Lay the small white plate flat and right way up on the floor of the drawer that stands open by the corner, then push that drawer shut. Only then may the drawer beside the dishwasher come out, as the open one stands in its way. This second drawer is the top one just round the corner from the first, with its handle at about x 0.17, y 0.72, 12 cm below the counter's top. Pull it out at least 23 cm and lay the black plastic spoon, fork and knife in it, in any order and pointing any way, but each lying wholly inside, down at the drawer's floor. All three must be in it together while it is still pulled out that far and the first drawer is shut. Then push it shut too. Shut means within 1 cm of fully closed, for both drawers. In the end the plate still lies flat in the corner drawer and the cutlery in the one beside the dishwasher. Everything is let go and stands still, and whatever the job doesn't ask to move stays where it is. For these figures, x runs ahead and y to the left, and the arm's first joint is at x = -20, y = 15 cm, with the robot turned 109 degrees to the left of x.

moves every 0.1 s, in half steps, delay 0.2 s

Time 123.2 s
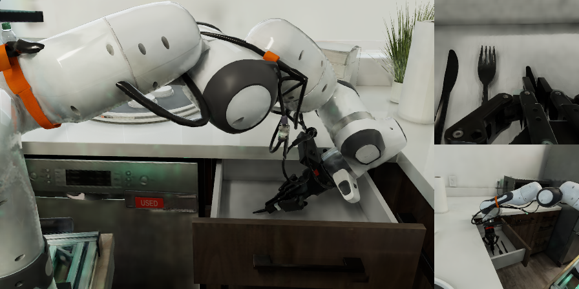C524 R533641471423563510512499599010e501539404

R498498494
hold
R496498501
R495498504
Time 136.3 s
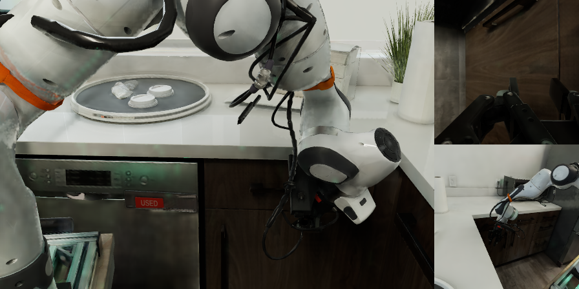C524 R549644465466579551506448585043e498508388

R482370459504494501528
R482412480504494501519
R484450494504496501511
R488480501
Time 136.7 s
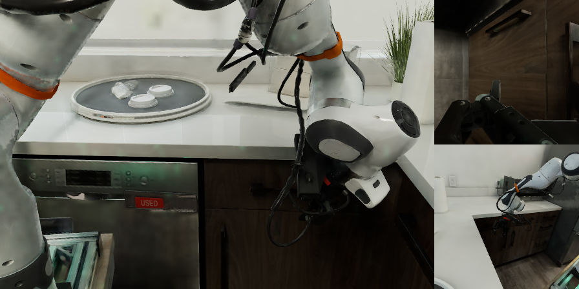C524 R549624455466579551505447585082e491495382

R492494507
R496496509
R503492510
R505492509
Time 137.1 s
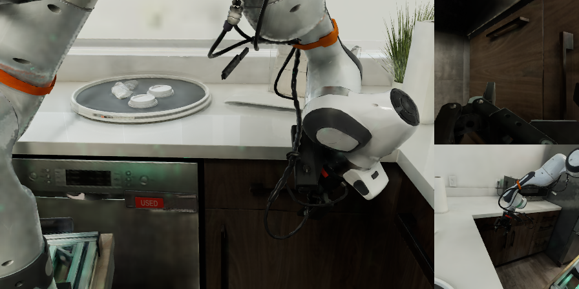C524 R547623454466579551505448585084e489492381

R505492509
R506494507
R506496505
R505498503
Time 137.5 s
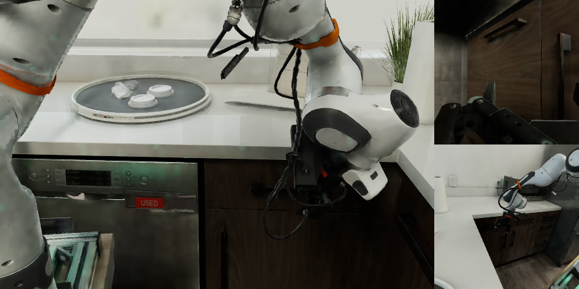C524 R546622454465578552505446584084e489492381

R503500503
hold
R501504502
R501504502
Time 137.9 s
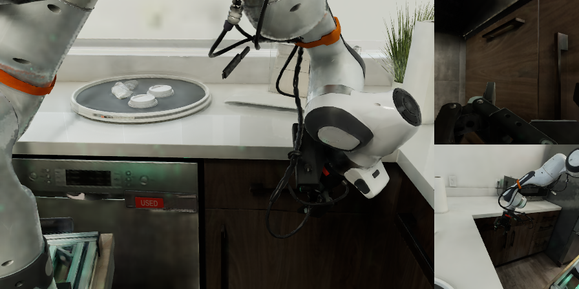C524 R547622455465578552504446584084e489492381

R501504502
R501504502
R501504502
hold
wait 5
